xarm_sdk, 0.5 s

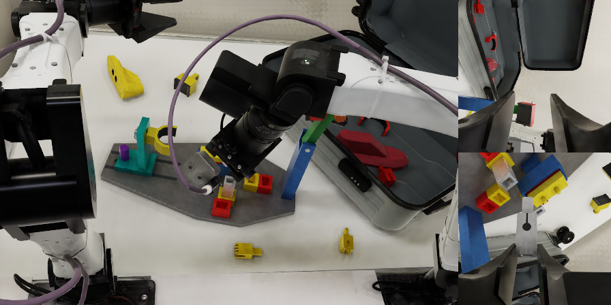R 201 61 185, 31 18 -93, 63 70 34, 21. L 367 192 336, 61 -78 -17, 8 -15 98, 38. Camera -252 190 710, 63 -15 -76, -8 -99 13
right.set_servo_cartesian([201.3, 60.9, 185.1, 159.8, 5.7, 135.8])
right.set_gripper_position(203)
left.set_servo_cartesian([366.5, 192.2, 335.8, 99.8, -1.7, 37.7])
left.set_gripper_position(370)

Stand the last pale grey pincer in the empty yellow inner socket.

right.set_servo_cartesian([234.3, 23.4, 150.5, 178.1, 21.0, 168.4])
right.set_gripper_position(0)
left.set_gripper_position(378)
